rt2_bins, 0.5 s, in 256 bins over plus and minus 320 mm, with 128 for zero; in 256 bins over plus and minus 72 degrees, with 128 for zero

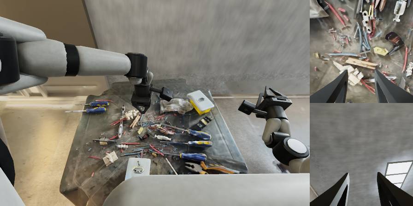R 498 -367 170, 98 -17 10, -10 0 99, 38. L 481 106 101, 0 1 -100, -99 15 1, 36. Base. Camera 63 61 567, 69 0 -72, -1 -100 -1

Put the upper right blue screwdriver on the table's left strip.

0 128 128 128 128 128 128 146 113 76 125 120 129 112 151 128 128 128
